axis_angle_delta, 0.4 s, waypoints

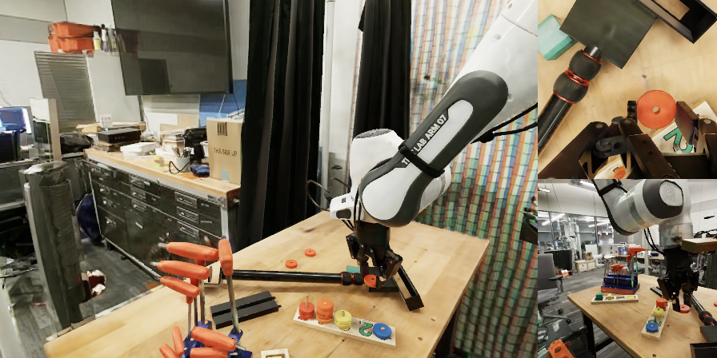R 400 -151 90, -1 -16 -99, -97 23 -3, 36. Camera 132 450 497, 68 -68 -26, -71 -71 -1

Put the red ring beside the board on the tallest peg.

position: 4.5 6.8 3.3; rotation: 0.13 -0.17 -0.98 29.8; gripper: 0.0
